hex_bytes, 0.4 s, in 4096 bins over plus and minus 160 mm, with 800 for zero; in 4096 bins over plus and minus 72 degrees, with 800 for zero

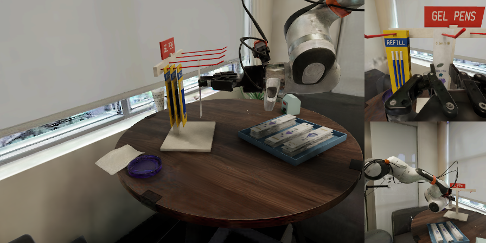R 46 178 700, -98 0 21, 21 0 98, 32. Camera 386, -4 39 92, 100 9 0

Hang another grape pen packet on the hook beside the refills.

7EA81A5FB83A7B17D177D
